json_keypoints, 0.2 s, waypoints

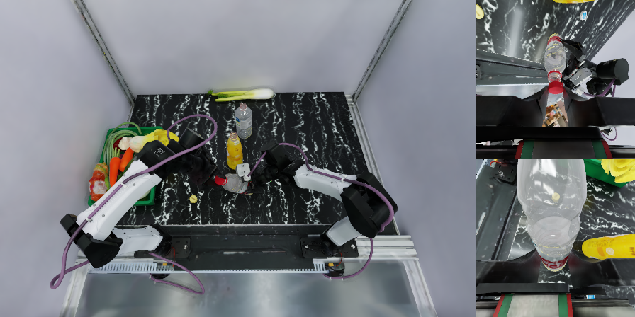R 211 9 101, -8 86 -51, 96 20 18, 54. L 165 85 253, 27 -43 -86, 49 -71 50, 30. Camera -176 9 958, 51 2 -86, 0 -100 -2
{"right": {"points": [220.3, -93.5, 162.1, 175.1, 1.8, 94.0, 246.1, 16.6, 107.6]}, "left": {"points": [132.8, 135.9, 356.5, 177.2, 66.9, 265.3, 152.5, 102.9, 240.0]}}

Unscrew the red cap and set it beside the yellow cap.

{"right": {"points": [221.0, -93.8, 161.7, 181.5, 2.9, 95.1, 240.4, 15.2, 106.2]}, "left": {"points": [128.2, 143.9, 372.9, 169.6, 81.6, 277.3, 150.1, 105.6, 259.8]}}
